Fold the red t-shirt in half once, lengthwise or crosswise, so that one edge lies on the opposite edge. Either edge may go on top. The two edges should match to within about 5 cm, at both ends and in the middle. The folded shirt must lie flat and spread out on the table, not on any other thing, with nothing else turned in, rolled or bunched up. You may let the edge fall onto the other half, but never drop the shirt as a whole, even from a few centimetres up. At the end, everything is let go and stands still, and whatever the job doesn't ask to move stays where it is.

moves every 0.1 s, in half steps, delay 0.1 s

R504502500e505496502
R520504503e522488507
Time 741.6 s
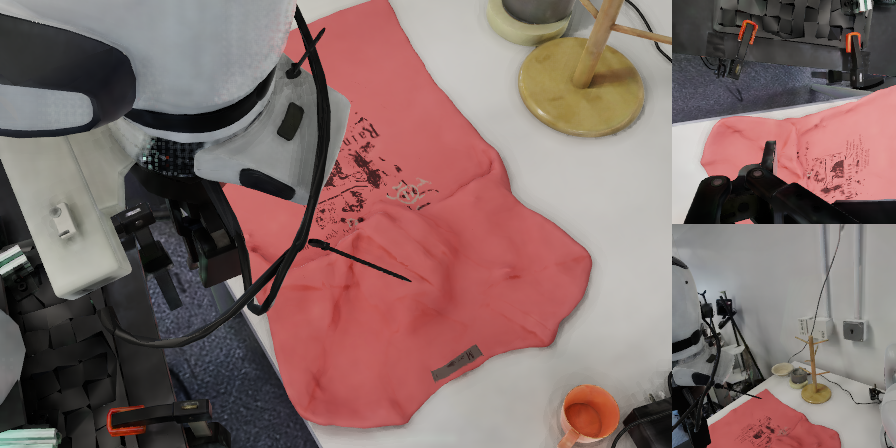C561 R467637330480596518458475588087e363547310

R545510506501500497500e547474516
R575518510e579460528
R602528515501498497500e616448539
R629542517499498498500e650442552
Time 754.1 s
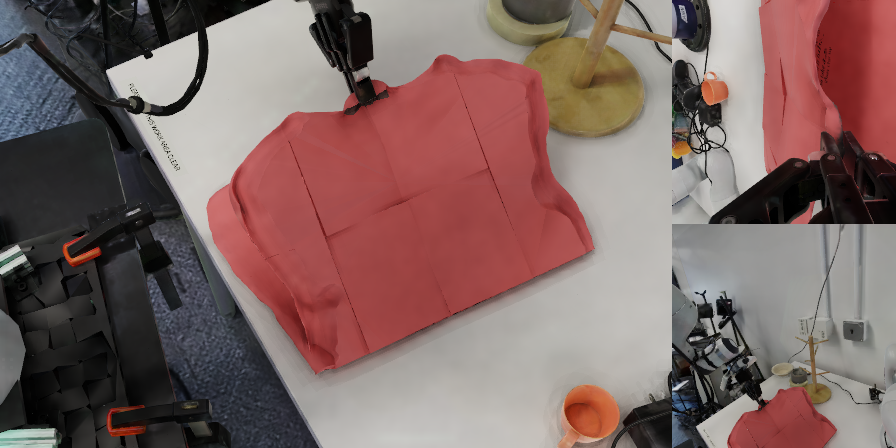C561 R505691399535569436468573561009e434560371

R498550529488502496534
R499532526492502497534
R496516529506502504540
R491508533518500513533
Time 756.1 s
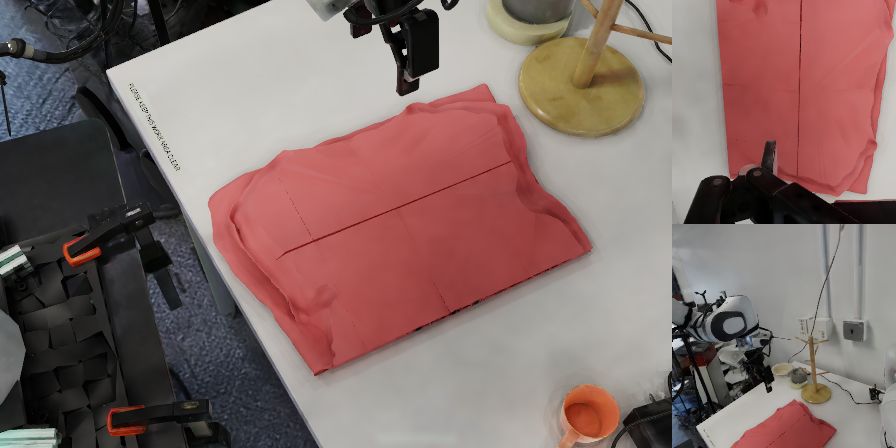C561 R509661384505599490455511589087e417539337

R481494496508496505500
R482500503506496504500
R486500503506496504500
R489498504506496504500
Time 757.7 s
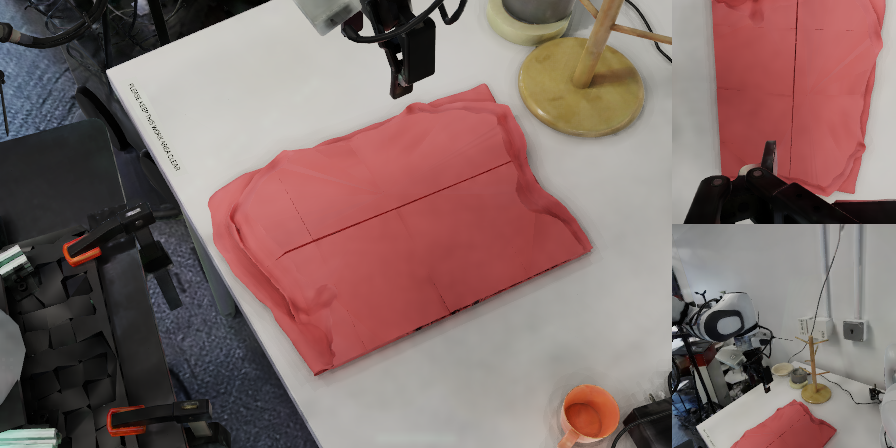C561 R507659382502600495452506588087e413538334

hold
hold
hold
hold
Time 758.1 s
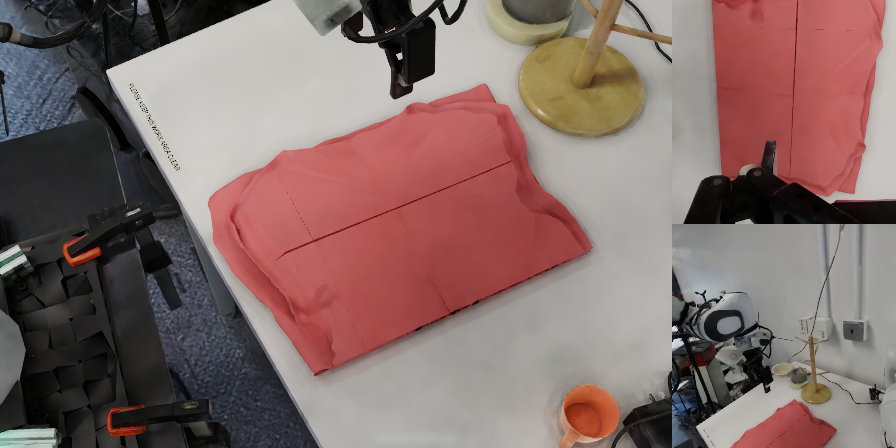C561 R507659382502600495452506588087e413538334

hold
hold
hold
hold
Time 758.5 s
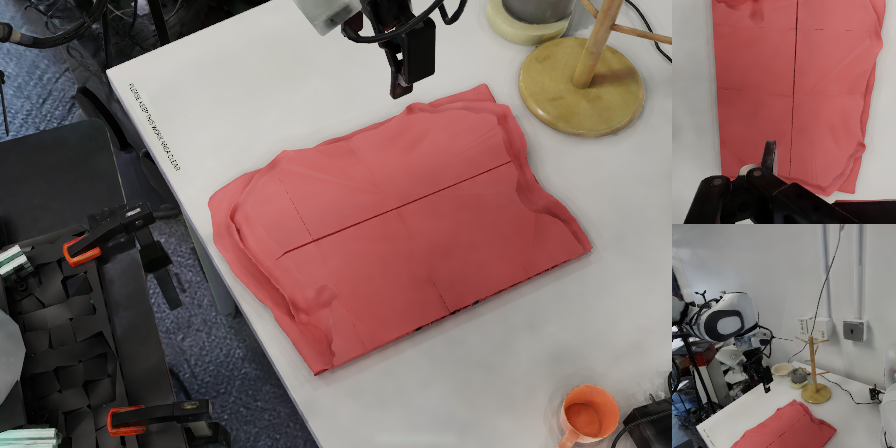C561 R507659382502600495452506588087e413538334

done
